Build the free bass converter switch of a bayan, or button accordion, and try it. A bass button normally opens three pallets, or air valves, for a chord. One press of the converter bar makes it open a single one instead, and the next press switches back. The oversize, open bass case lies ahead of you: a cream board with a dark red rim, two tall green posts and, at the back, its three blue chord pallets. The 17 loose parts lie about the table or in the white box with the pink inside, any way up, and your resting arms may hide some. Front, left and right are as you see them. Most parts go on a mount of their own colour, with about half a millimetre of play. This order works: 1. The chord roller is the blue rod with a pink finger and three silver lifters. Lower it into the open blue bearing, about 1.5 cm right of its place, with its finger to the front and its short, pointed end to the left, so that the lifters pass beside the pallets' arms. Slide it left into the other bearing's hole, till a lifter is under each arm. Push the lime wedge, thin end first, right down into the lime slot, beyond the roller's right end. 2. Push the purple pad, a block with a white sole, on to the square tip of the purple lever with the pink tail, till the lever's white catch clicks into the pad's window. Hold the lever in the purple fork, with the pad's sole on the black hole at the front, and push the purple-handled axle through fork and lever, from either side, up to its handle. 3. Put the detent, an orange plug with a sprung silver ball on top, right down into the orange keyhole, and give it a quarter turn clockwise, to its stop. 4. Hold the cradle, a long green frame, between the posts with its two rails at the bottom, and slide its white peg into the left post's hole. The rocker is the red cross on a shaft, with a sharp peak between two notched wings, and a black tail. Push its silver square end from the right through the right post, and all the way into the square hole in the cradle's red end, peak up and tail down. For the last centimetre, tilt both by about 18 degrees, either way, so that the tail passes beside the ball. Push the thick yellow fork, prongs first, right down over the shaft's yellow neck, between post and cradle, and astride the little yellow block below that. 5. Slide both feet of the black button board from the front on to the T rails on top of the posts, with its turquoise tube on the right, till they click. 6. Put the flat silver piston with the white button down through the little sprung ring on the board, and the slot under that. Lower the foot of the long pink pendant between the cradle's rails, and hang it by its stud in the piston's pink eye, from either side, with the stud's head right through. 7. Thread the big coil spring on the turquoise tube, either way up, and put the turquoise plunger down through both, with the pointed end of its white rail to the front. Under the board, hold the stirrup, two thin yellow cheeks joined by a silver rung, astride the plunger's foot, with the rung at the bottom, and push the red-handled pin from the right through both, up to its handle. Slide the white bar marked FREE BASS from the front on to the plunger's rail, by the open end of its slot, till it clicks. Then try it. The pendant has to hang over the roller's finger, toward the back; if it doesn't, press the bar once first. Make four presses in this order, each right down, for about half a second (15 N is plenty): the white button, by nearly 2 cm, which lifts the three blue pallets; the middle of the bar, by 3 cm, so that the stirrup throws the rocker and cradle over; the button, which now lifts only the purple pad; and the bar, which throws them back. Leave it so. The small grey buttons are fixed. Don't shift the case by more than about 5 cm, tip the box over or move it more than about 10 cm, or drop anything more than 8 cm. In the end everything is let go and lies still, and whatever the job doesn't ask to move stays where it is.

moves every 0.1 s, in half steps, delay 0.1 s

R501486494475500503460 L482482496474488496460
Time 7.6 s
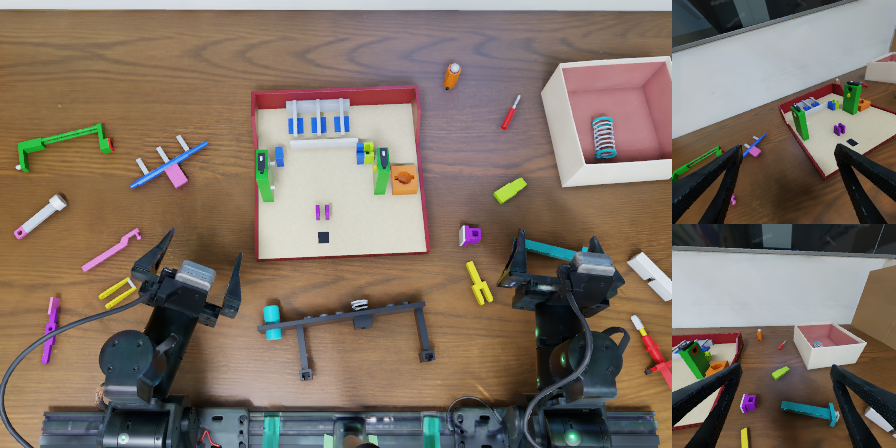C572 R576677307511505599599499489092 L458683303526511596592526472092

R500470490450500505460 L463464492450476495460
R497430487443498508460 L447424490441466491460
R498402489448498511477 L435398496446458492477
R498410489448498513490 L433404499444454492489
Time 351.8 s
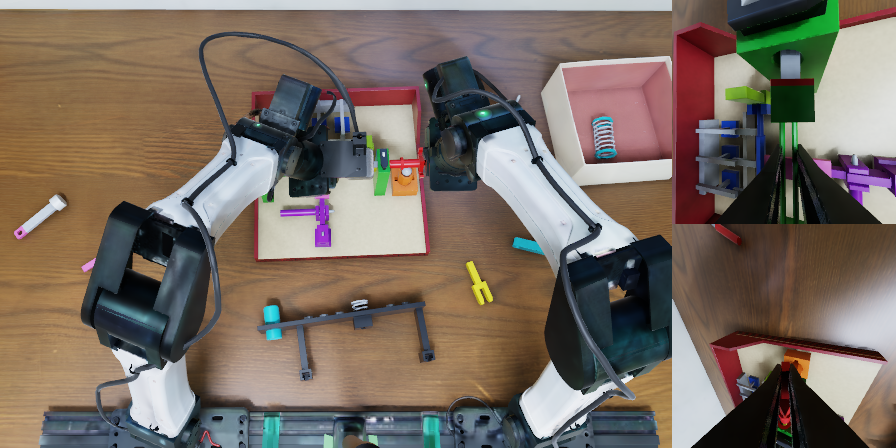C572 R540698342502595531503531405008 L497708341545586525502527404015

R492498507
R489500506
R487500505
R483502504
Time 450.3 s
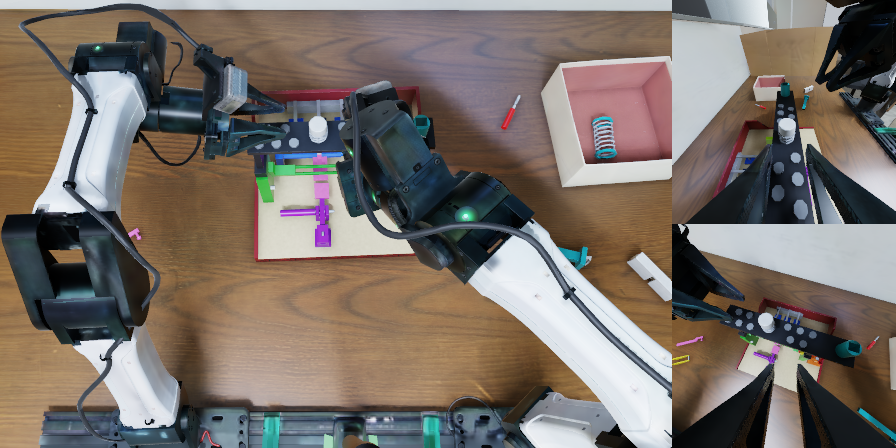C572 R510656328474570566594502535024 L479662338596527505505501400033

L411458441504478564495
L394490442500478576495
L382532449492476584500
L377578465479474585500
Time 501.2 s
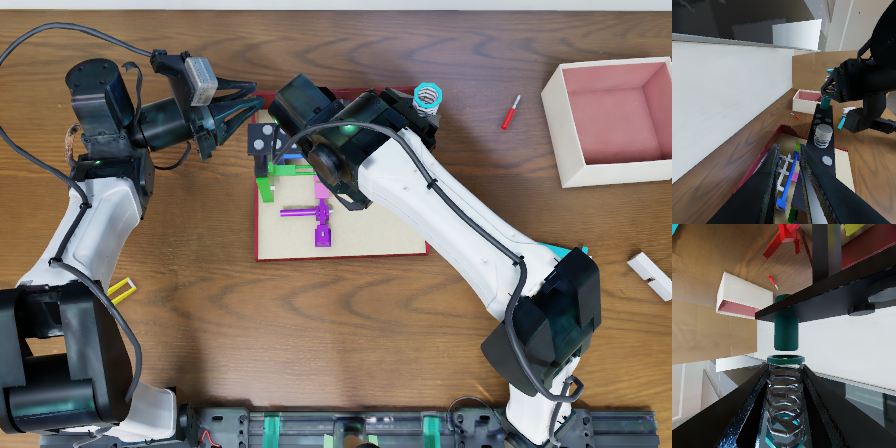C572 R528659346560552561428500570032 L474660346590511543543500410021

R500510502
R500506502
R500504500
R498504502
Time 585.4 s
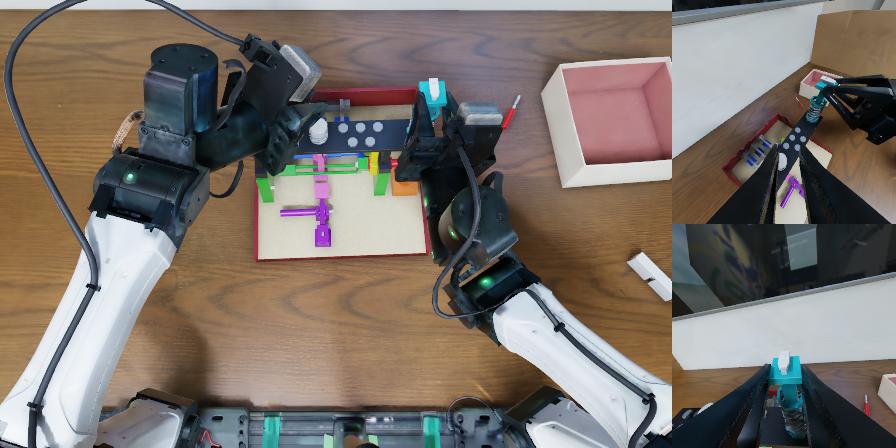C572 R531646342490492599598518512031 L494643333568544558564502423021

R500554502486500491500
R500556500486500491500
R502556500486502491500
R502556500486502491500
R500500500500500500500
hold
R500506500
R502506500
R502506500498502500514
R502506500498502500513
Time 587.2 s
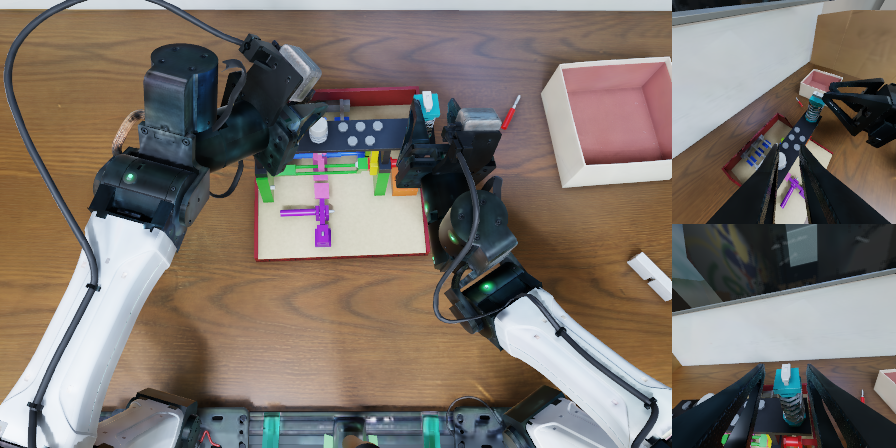C572 R531647340490493599598518512044 L494643333568544558564502423021

R499516467
R501516466
R503514470
R502514472
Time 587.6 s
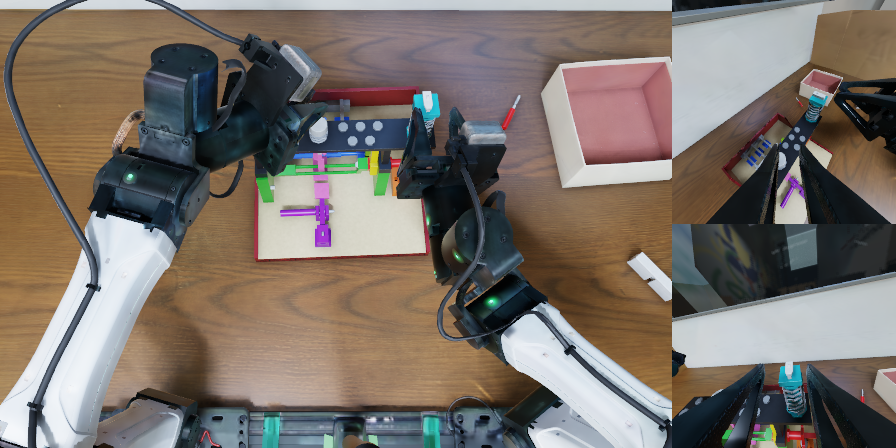C572 R531646336490492599598519512044 L494643333568544558564502423021

R500518473
R500518473
R502518474
R500516480
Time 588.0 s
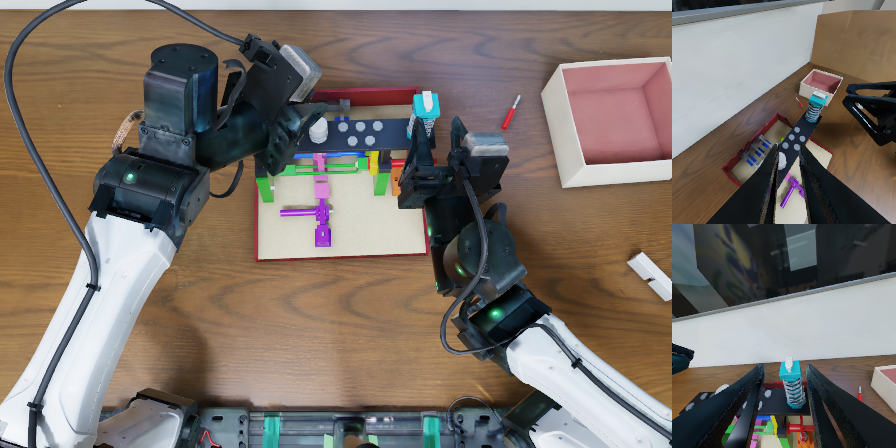C572 R531646333490491599597519512044 L494643333568544558564502423021

R499518485
R498518491495500495500
R498518491495498495500
R498516491
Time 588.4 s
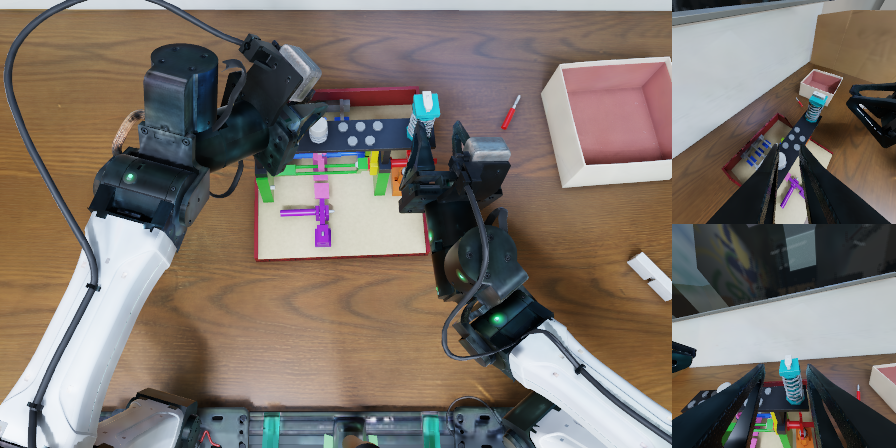C572 R532646332490492599598519511044 L494643333568544558564502423021

R498514491
R497512493
R497510495
R498504498
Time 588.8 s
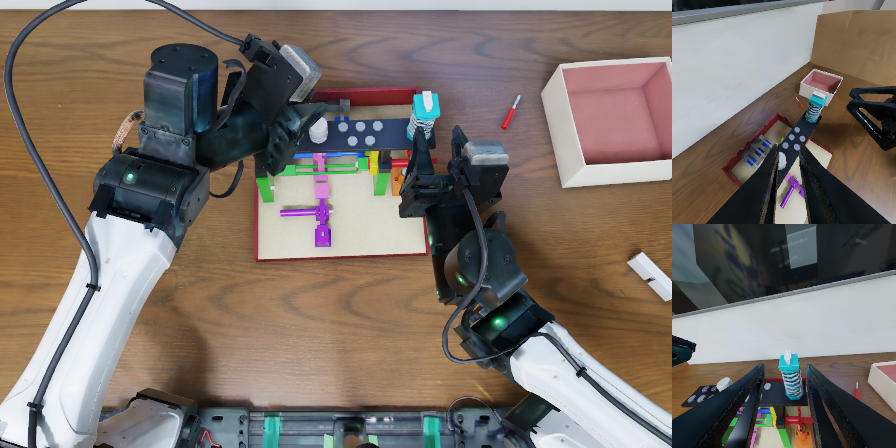C572 R532648331489493599598518512044 L494643333568544558564502423021

hold
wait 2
R500480473
R500458447
R514428417505502503500
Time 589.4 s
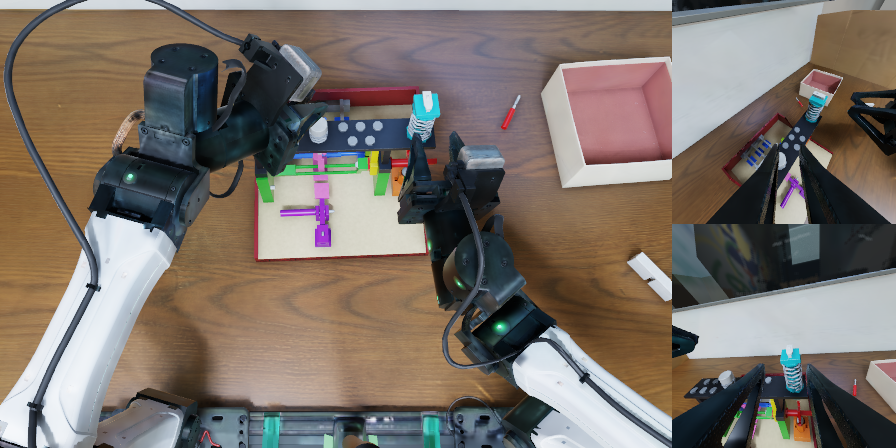C572 R531648328487496599598515513044 L494643333568544558564502423021

R529410404507506508500
R560432415501516504500
R585456431494526501500
R587514485484538498500
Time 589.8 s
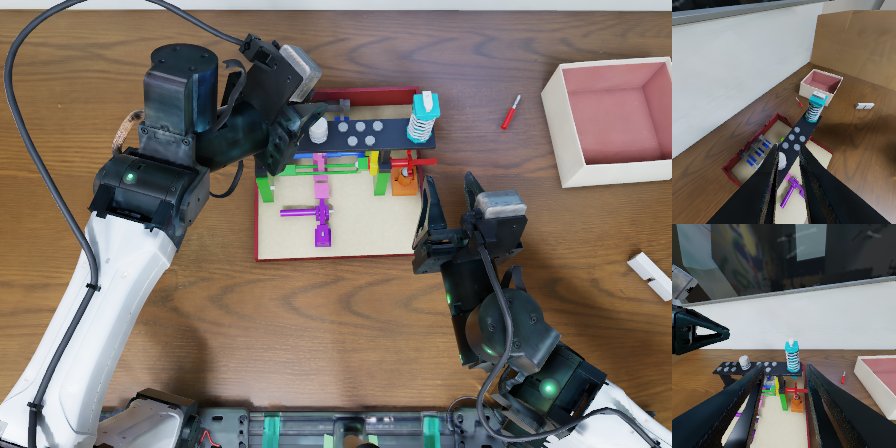C572 R535643312486501599599510514044 L494643333568544558564502423021

R576550529481544502500
R565580559477544503500
R559604568471540502500
R559620564470534504500
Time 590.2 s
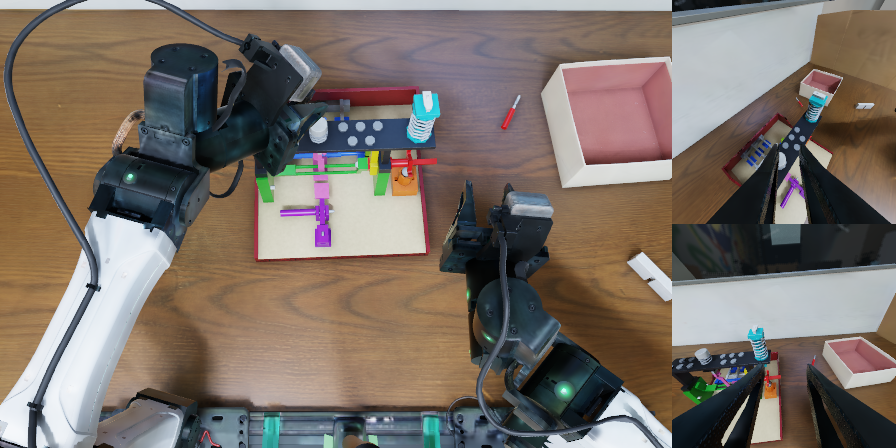C572 R547651315508512599599505491044 L494643333568544558564502423021

R556624560470530508500
R557624558471528510500
R559616556474528515500
R561616557474528515500
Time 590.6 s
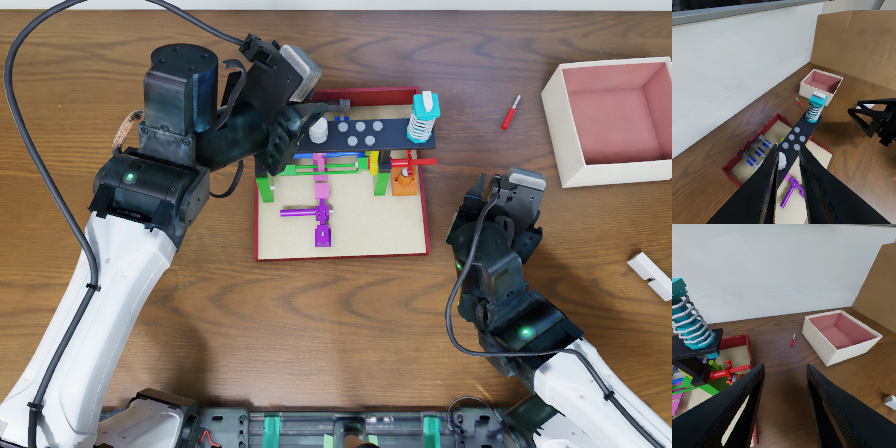C572 R557672324527530591596499472044 L494643333568544558564502423021

R561616559476526517500
R552608571480522516500
R543598585484518515500
R523572597493512513500
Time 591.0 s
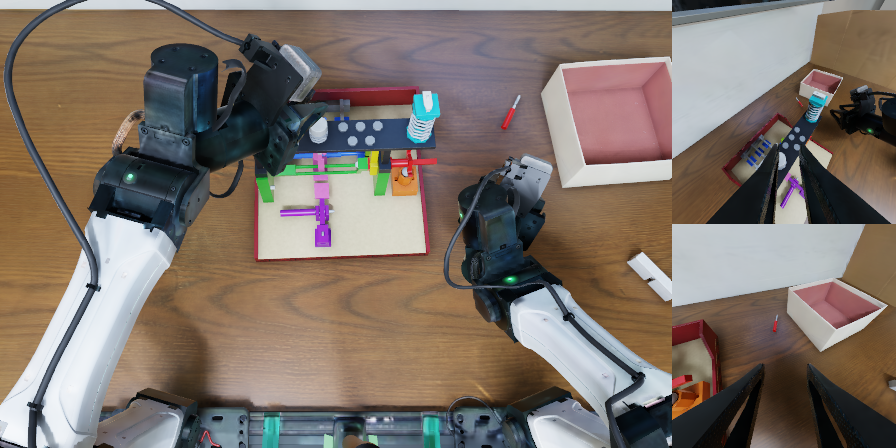C572 R568693333540544580591496458044 L494643333568544558564502423021

R509546607503506513500
R503532597506502510500
R504532583505502507500
R506532573505502505500
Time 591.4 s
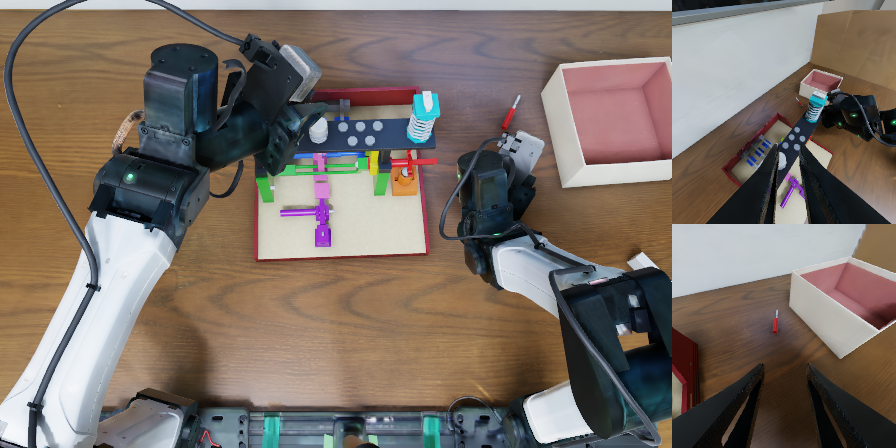C572 R570704346541548578589498454044 L494643333568544558564502423021

R510532568505500503500
R514534567
R518538566
R525536573
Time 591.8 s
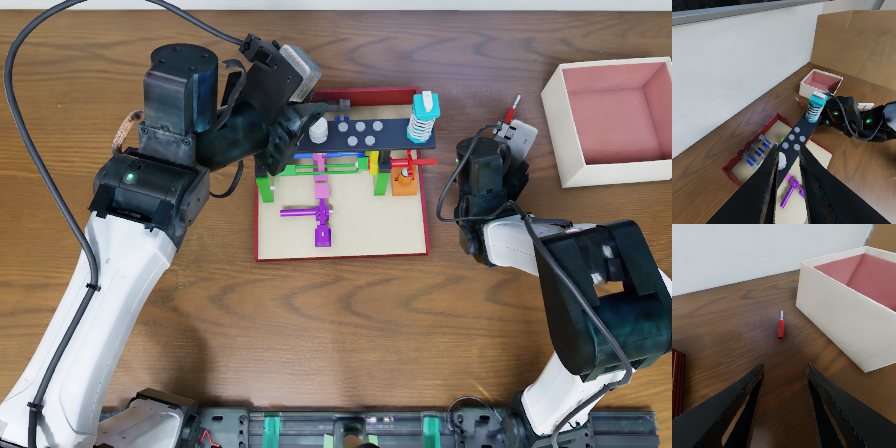C572 R571710355540547578589499454044 L494643333568544558564502423021

R532536579
R526522559
R514510538
R505500524
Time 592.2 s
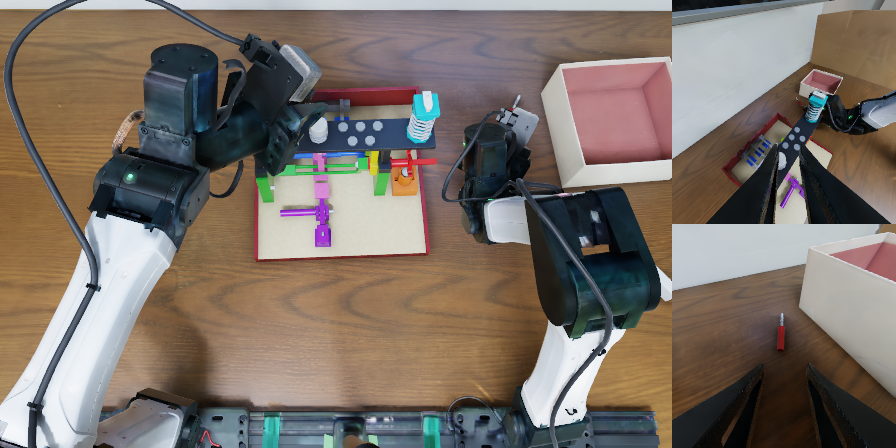C572 R574716363541548578589499454044 L494643333568544558564502423021

R505498524
R505498522
R507498522
R507500516
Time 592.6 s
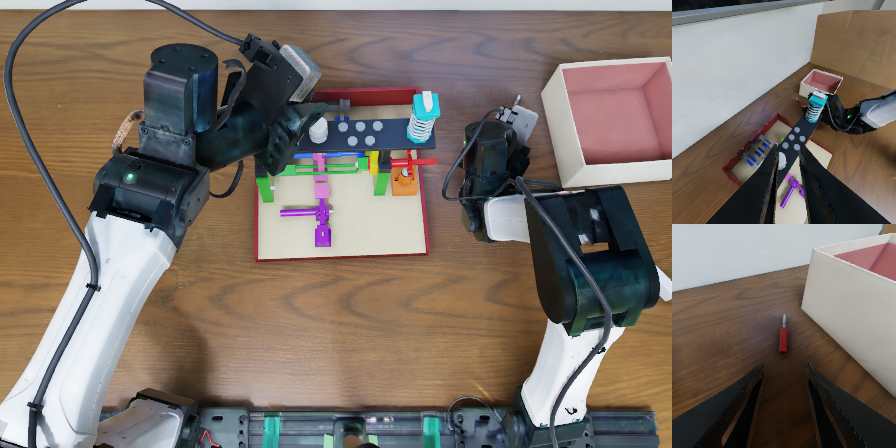C572 R574716364540548578589500455044 L494643333568544558564502423021

R506500510
R501502504
hold
hold
